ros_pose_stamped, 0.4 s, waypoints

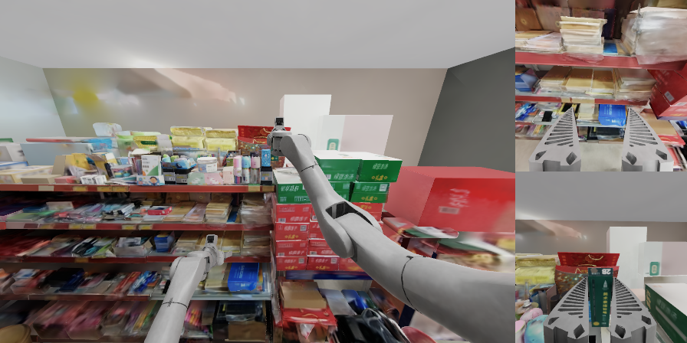R 740 -82 291, 100 -6 1, -6 -100 -1, 54. L 535 229 -324, 77 0 -64, 2 -100 3, 118. Base. Camera -119 23 335, 96 0 -28, 0 -100 0
right_pose: {position: {x: 0.7401, y: -0.0824, z: 0.2909}, orientation: {x: 0.704, y: -0.025, z: 0.709, w: 0.020}}
right_gripper: {position: 0.0538}
left_pose: {position: {x: 0.5349, y: 0.2293, z: -0.3239}, orientation: {x: 0.905, y: 0.016, z: 0.426, w: 0.007}}
left_gripper: {position: 0.1185}
base: {forward: 0.0000, left: 0.0000, turn_left: 0.000}

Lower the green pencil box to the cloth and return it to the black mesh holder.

right_pose: {position: {x: 0.7184, y: -0.0414, z: 0.2864}, orientation: {x: 0.705, y: -0.024, z: 0.709, w: 0.020}}
right_gripper: {position: 0.0466}
left_pose: {position: {x: 0.5349, y: 0.2293, z: -0.3238}, orientation: {x: 0.905, y: 0.016, z: 0.426, w: 0.007}}
